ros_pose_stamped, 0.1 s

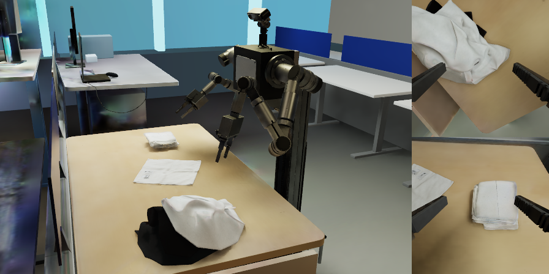R 393 -400 205, 79 -1 -62, 1 -100 3, 92. L 476 400 255, 29 1 -96, -67 -71 -21, 92. Base. Head 0 34. Camera 1062 1706 862, -35 -87 -34, -93 37 0
right_pose: {position: {x: 0.3934, y: -0.4002, z: 0.2053}, orientation: {x: 0.899, y: 0.013, z: 0.438, w: 0.010}}
right_gripper: {position: 0.0920}
left_pose: {position: {x: 0.4759, y: 0.4002, z: 0.2547}, orientation: {x: -0.916, y: 0.374, z: -0.135, w: 0.059}}
left_gripper: {position: 0.0920}
base: {forward: 0.0000, left: 0.0000, turn_left: 0.000}
head: {pan: 0.000, tilt: 0.588}

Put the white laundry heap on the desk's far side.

right_pose: {position: {x: 0.3934, y: -0.4002, z: 0.2053}, orientation: {x: 0.899, y: 0.013, z: 0.437, w: 0.010}}
left_pose: {position: {x: 0.4760, y: 0.4000, z: 0.2547}, orientation: {x: -0.915, y: 0.375, z: -0.135, w: 0.058}}
base: {forward: 0.0095, left: -0.0029, turn_left: 0.000}
